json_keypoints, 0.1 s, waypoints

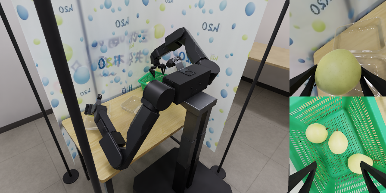R 488 -285 149, -34 0 -94, 16 98 -6, 92. L 438 378 116, 80 -2 -60, -36 -81 -46, 83. Camera -484 703 864, 63 -53 -56, -65 -76 0
{"right": {"points": [529.0, -285.1, 261.4, 479.1, -340.2, 151.7, 497.6, -229.4, 145.4]}, "left": {"points": [342.0, 381.0, 187.4, 419.4, 336.4, 92.1, 457.1, 420.2, 139.6]}}

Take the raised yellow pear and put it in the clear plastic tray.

{"right": {"points": [529.5, -286.0, 263.8, 479.6, -341.1, 153.8, 498.4, -229.5, 147.8]}, "left": {"points": [350.0, 392.6, 182.0, 426.9, 350.3, 87.0, 460.5, 431.4, 127.0]}}
